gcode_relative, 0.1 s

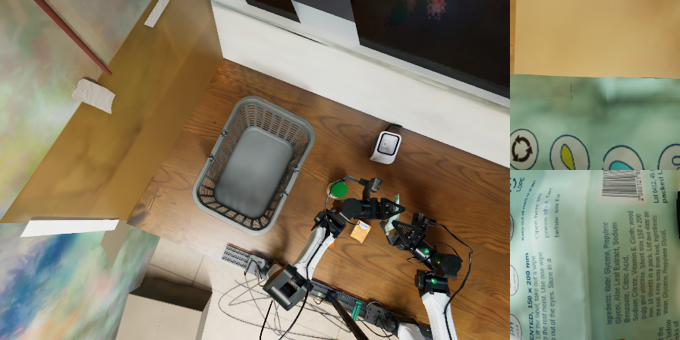R 315 -16 322, 32 95 -2, -3 -1 -100, 90. L 365 -17 325, 35 -94 -2, 3 -1 100, 65. Camera 180 396 1390, 13 5 -99, 37 -93 0

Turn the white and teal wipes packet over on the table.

T1 G91 G1 X0.0 Y0.0 Z0.0 A0.0 B0.0 C0.0 S81.3
T2 G91 G1 X0.0 Y0.0 Z0.0 A0.0 B0.0 C0.0 S54.6
